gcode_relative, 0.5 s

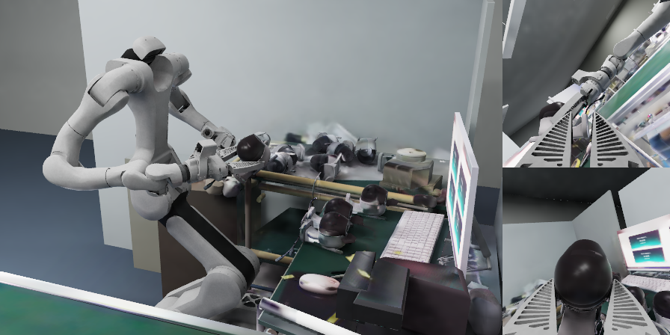R 398 -61 256, 62 79 4, 76 -59 -27, 98. L 254 22 227, 38 -91 13, -54 -34 -77, 35. Camera 963 -1603 815, -32 88 -34, 94 35 0

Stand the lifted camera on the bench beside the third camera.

T1 G91 G1 X103.8 Y-63.9 Z-38.7 A-16.1 B8.5 C-18.3 S56.7
T2 G91 G1 X-3.5 Y7.0 Z1.6 A-0.1 B-0.2 C0.1 S36.5
